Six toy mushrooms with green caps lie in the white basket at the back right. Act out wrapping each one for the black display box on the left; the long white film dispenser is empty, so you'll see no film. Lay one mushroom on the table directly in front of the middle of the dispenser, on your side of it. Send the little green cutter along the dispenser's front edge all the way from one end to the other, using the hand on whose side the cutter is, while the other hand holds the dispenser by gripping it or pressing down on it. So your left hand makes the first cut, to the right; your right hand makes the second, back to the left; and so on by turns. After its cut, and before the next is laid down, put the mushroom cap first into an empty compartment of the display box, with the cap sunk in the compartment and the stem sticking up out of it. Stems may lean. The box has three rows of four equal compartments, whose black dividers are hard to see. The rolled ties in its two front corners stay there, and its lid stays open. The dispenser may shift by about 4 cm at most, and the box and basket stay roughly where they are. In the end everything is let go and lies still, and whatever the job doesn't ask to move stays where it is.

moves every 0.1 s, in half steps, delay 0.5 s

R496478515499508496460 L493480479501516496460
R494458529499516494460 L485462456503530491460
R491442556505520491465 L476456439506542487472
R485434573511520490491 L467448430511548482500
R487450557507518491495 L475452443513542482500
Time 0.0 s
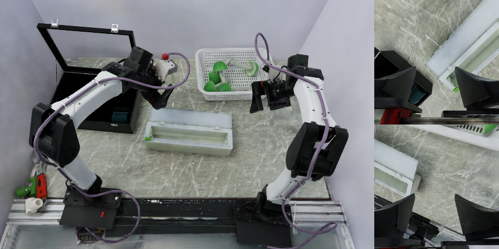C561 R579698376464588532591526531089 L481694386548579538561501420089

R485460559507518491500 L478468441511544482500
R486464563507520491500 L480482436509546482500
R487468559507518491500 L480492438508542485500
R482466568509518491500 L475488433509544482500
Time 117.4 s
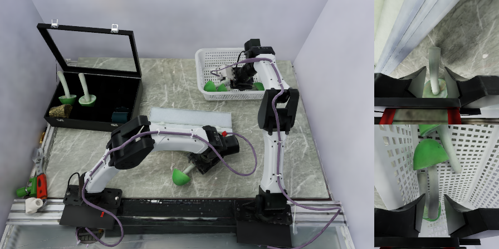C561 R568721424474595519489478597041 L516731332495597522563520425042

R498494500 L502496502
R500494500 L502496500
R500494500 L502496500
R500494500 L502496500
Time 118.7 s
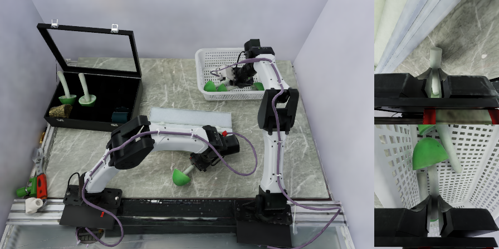C561 R568721425475595519490478597012 L516731333495597522563520425011

R498416498514500502490 L474400502501502508490
R498390500519500503490 L480380513506502501490
R495366505527500504490 L477380534515502492490
R493356509533500505490 L472386553520504489490
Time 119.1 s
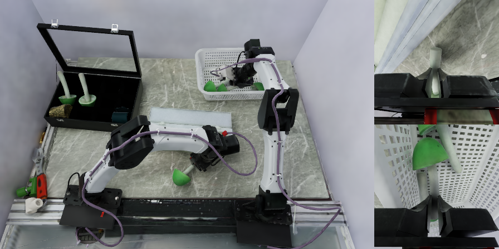C561 R568721425475595519490478597012 L516731333496597522563520425011

R486358500538498508490 L458400580528504483490
R480364491538498512490 L449412599533502481490
R476390473530498513490 L441434600536502482490
R476412465522498513490 L447450598536504482490
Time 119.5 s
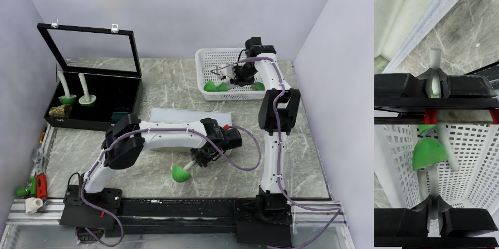C561 R568716424475594521490476596012 L517718333498597523564519426010

R476436465516498512490 L461466587532504483490
R475458459502498510490 L465474585530506483490
R474468451491496509490 L463472585530504483490
R473474448487496508490 L462472583528504483490
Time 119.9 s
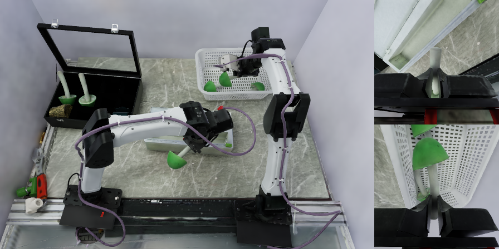C561 R567698423472590534491463592012 L511701342510594534566519428010

R471472444481496507490 L461468583530504483490
R472462450479496507490 L460468581529506481490
R471456456479498509490 L461472575527506481490
R465474461480498511490 L461470575527508480490
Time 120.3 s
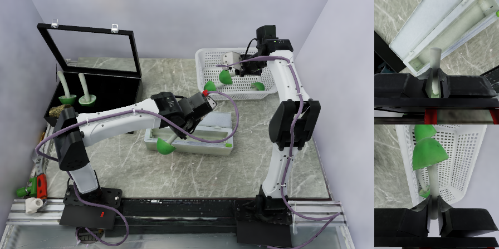C561 R566689417468587538493458591012 L502694352519587545568521430010

R463508459474498512490 L463468575527508480490
R460520462474496512490 L465472572527510480490
R454516465482496515490 L463470571527510480490
R448508464491498518490 L460468569529512477490
